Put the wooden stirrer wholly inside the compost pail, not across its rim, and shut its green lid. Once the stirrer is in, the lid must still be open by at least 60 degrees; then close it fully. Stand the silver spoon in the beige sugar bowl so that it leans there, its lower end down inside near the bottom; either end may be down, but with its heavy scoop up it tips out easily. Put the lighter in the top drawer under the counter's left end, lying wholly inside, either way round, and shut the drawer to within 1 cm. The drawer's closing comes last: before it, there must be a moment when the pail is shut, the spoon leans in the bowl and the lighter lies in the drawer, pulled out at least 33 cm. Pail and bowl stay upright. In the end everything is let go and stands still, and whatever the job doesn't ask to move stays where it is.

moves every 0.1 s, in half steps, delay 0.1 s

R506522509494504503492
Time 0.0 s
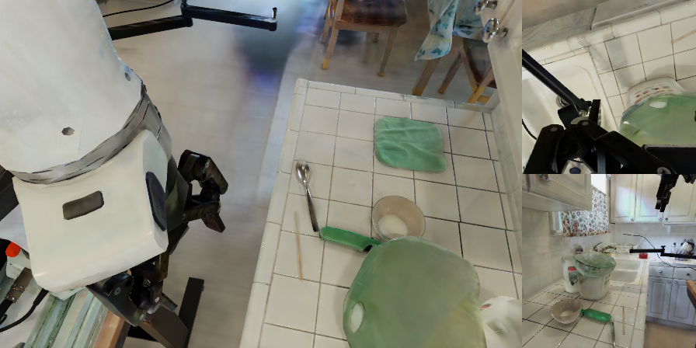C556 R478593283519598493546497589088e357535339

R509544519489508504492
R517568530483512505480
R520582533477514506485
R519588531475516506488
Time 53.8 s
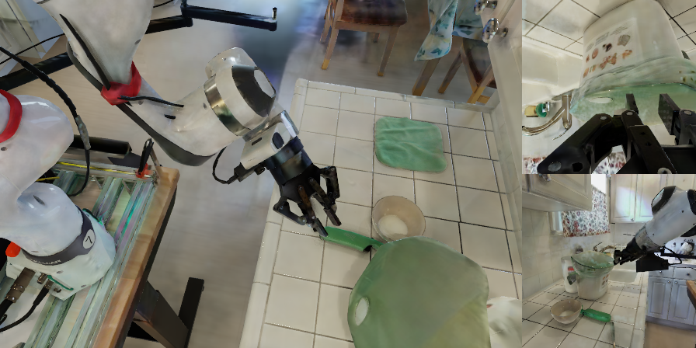C556 R525648324552563442580488559029e415524333

R444482552521508515506
R453490545516508513500
R466502550519506515500
R473516555519508519500
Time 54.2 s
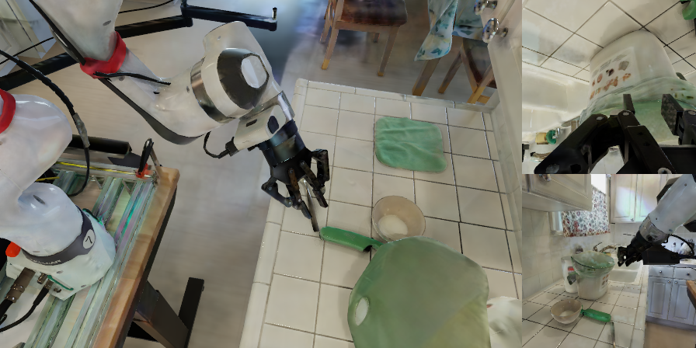C556 R520649333544573448584488554034e410523336

R479522554519508519500
R490534563520508521500
R500546569522508523500
R504556572522510525500
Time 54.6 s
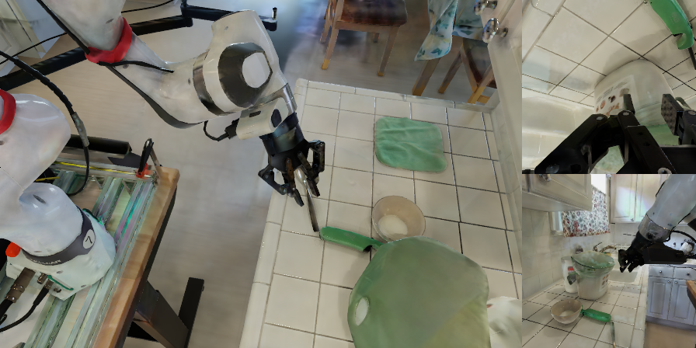C556 R519654342536583456587488549034e415524334

R503544554516508520500
R503550554512510520500
R503554556510514521500
R505560566510516523500
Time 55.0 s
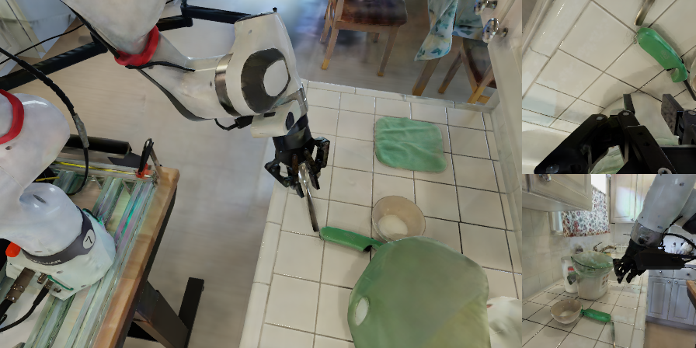C556 R521663350527589463589491544034e427527329

R503548556507516517500
R505554554505520515500
R507558554502524514500
R512564557500526514500
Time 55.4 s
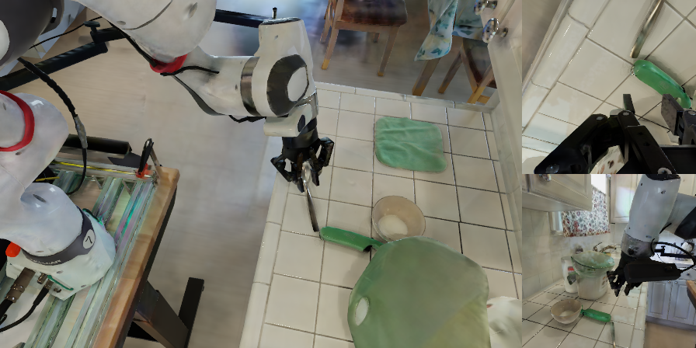C556 R522670357519592467593495538034e438532325

R512552545498520511500
R515558540495522509500
R519562537493526507500
R521564539491528506500
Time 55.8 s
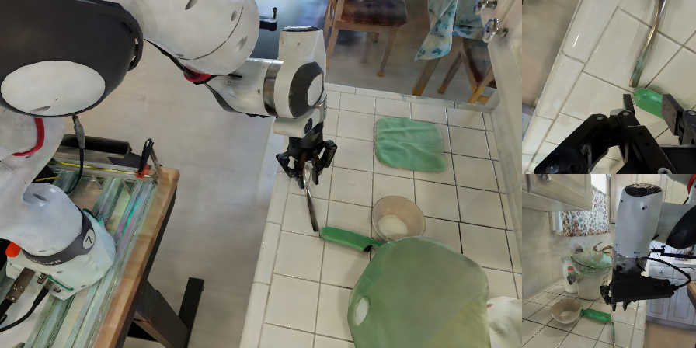C556 R524680364510594468596499527034e451541324

R518554535490524504500e559558539
R516550522490516502500e545548537
R511540506490512502500
R510530496490508500500
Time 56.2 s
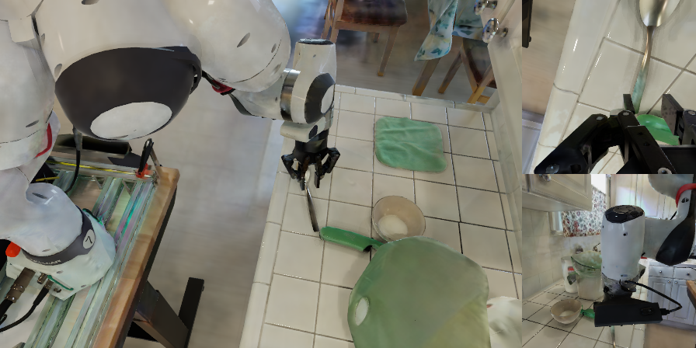C556 R526691368504594467598502518034e460550326

R509520492490506500500
R507512493489504498500
R506504497491504497500
R504500499491504497500
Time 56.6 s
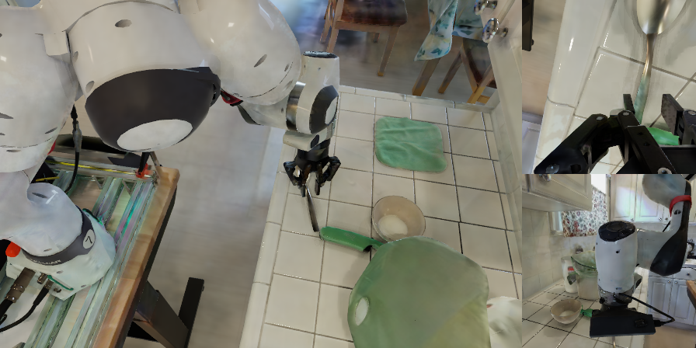C556 R527697367503594466599503515034e464554327

R504498499491502497500
R504498499491502497500
R504500499491502497500e495498533
R504494499491502497500e494494534
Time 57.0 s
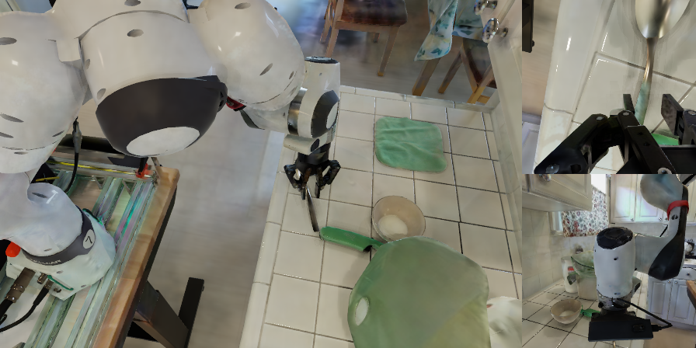C556 R527700367502594465599503514034e465556327

R503488504493500497500
R501482508
R499478508
R499478506
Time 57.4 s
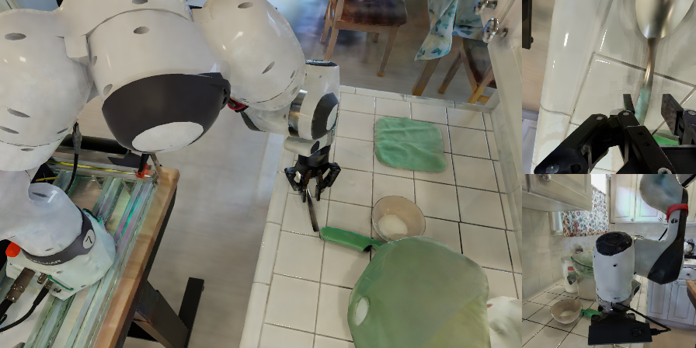C556 R527701366502593464599503514034e465557329

R499478506
R499478506
R498480502
R498482498
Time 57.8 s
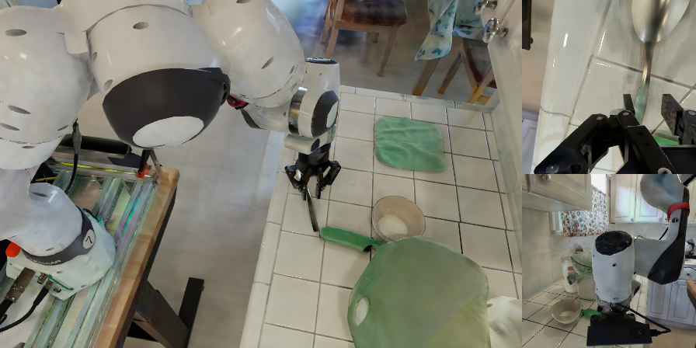C556 R528699368503593464599502514034e465556330

R497488494
R492494491
R490500491
R488502492
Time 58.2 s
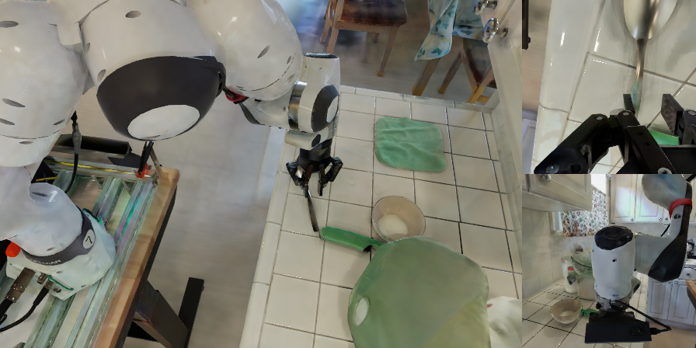C556 R528698367504593463599502514034e464555331

R491502495
R495500497
hold
hold
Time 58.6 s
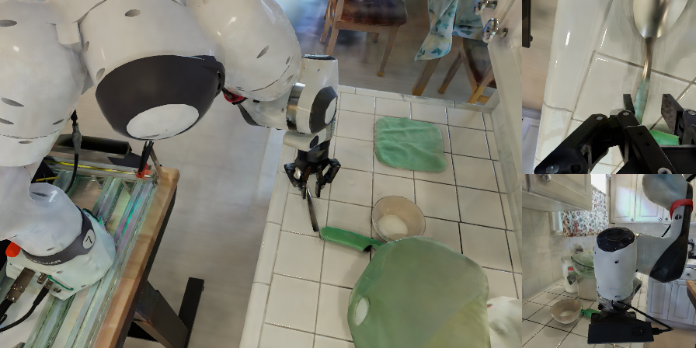C556 R527698367503593462599502513034e464555331

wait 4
R501510496
R503518491
R502528487
R504538487
R506546489
R509552492
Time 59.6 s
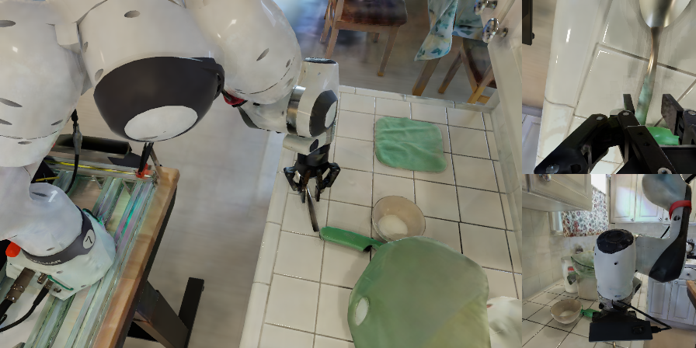C556 R526700363502592461599504513034e464556330

R510544498
R513536506e514522510
R516528511506500497500e510518510
R516522513503498495500
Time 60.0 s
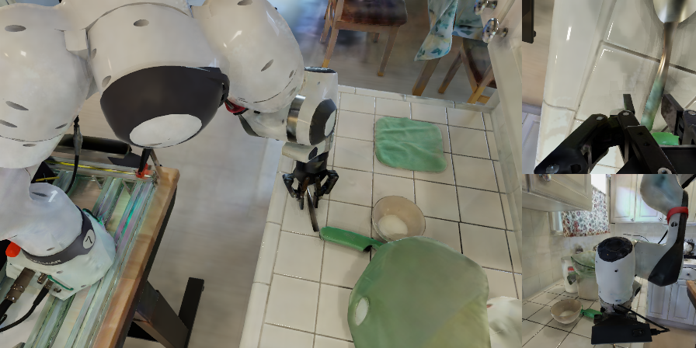C556 R526703362501592461599504513034e465557330

R513518516504498497467
R513518518504498497467
R513516514504500497470
R512514508502500498480
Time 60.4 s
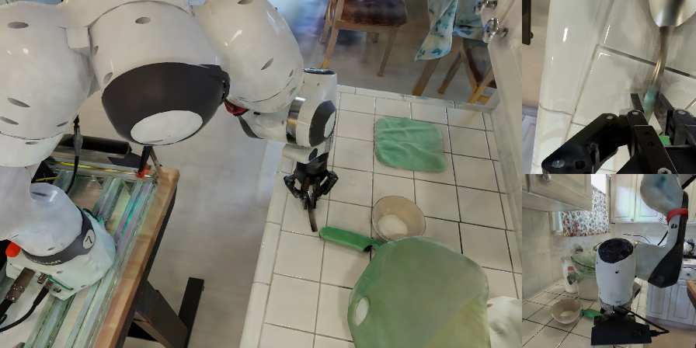C556 R527704363503592462599503514013e465557331

R507512505502500500487
R505512505502500500487
R503512504502500500487
R503512504
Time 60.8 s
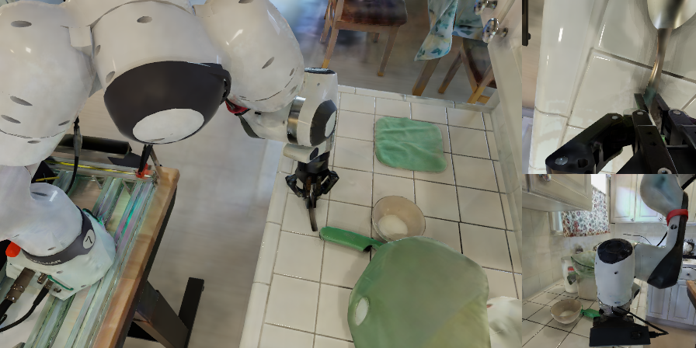C556 R528704363503593462599502513013e465557332

R500512502
R500512502
R500512502
R499496506
R498480511
R496442515
R495406517
R494408511
R491420497
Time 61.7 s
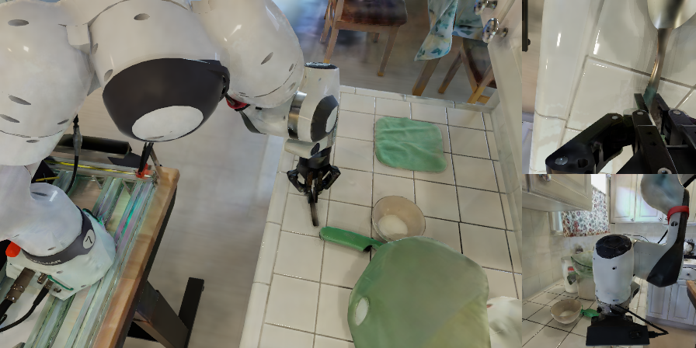C556 R530698368505594465599500512013e464555332

R485442482494498503490
R478462477495498505490
R478472479495498505490
R484480487
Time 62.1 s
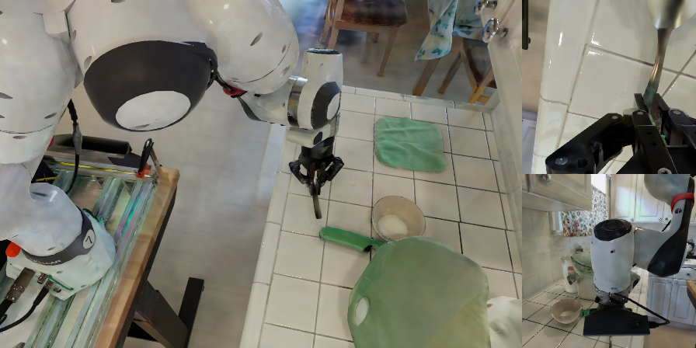C556 R528693366503593463599502513013e461552332

R491486493
R498494500
hold
R503502504
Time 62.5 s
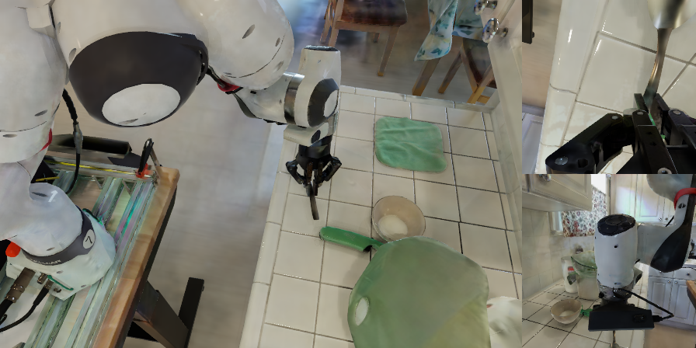C556 R527692365503593462599502514013e460550331

R505504503
R505504503
R505504503
R505504503
R505504503
R505504503
R505504503
R520490488498500498490
R538478475494498499490
R558466460489496498490
R571456449487496496490
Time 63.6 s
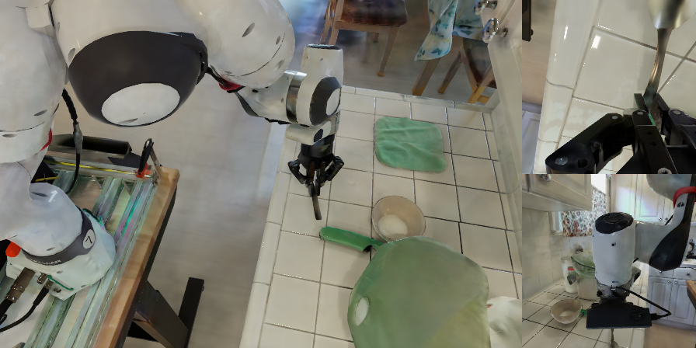C556 R532689362504591460599502514013e460550331

R576452445487496496490
R556466458489496496490
R557466456487496496490
R561464453485494496490
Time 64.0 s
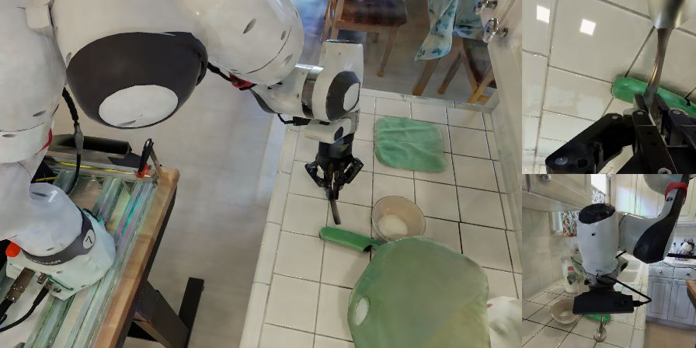C556 R539684357505590456599502514013e460550331

R574460447481492495490
R560470459485494494490
R566476460483494495490
R572478459481494495490
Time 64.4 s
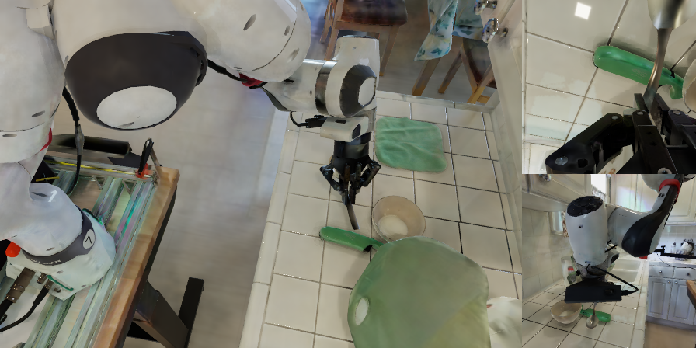C556 R547677350507586450599501516013e461551331

R583478453477494496490
R569486464483494497490
R573488463481494497490
R580488460477494498490
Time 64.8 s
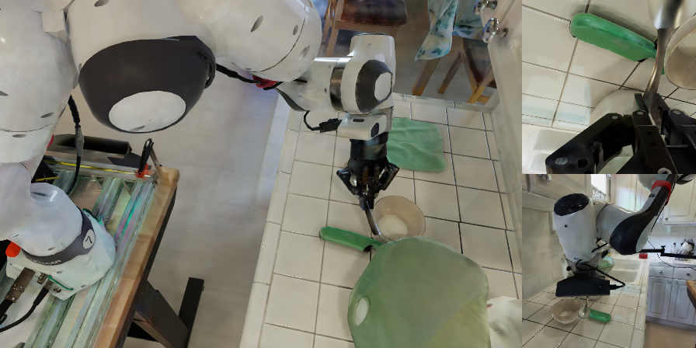C556 R555674344509582444598502517013e463554332

R592484454473494496490e537558536
R576492467479496497490e530550533
R579496464475496496490
R582496460473494496490
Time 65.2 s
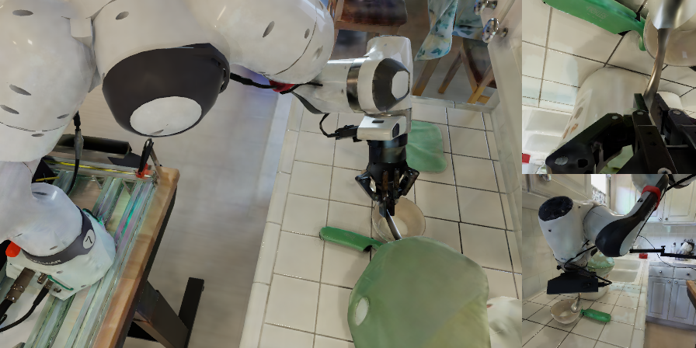C556 R565671339510576436598503518013e466559335

R595492451469494497490
R577498463475494496490
R574516455473496496490
R570530446471494495490
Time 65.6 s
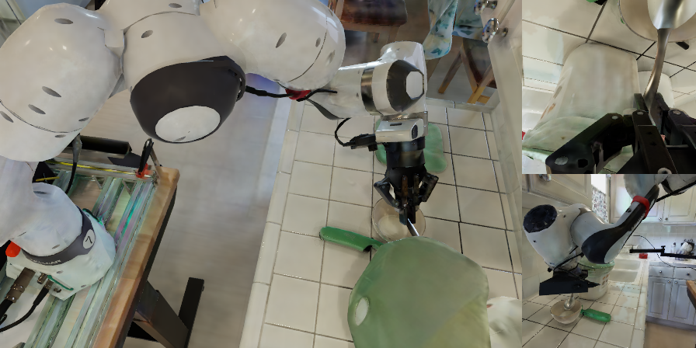C556 R574670333512568428598504520013e470567338

R566536444469494495490
R553552456475496494490
R540556473483496495490
R530554485487496496490
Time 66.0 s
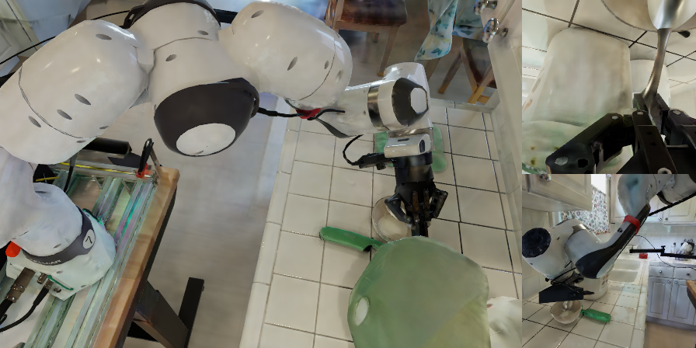C556 R579677326513560421598506521013e474576340

R525540490491498495490
R523532494493498495490
R521526494493498493490
R519522495493498493490
